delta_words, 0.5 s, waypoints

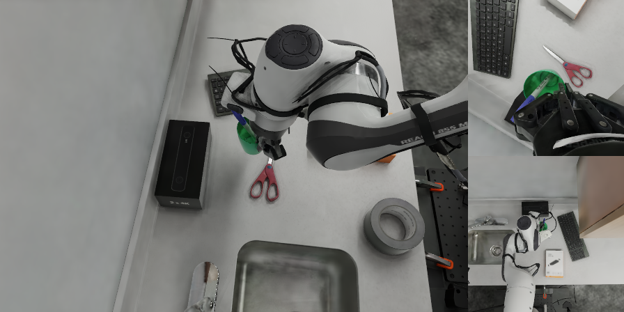R 53 674 372, -6 99 13, 42 15 -90, 4. Camera 809, -1 89 45, 100 1 0

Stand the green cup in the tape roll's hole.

R right 125 up 31 near 118 tipnear 1 cw 7 close 4
